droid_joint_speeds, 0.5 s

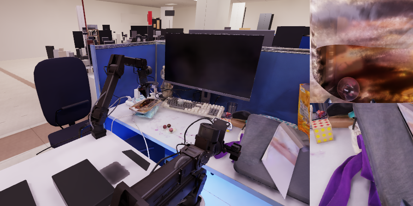R joints 1 5 4 -11 1 1, 244 -293 138, 96 3 -27, 3 -100 0, 88. L joints 17 122 113 -76 13 82, 424 370 103, 7 -24 -97, -93 -36 2, 34. Camera -362 -522 554, 64 66 -39, 72 -70 0

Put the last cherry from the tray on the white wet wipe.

[0.00, 0.00, 0.00, 0.00, 0.00, 0.00, 0.00, 0.04, 0.07, 0.10, -0.06, 0.01, 0.14, 0.60]
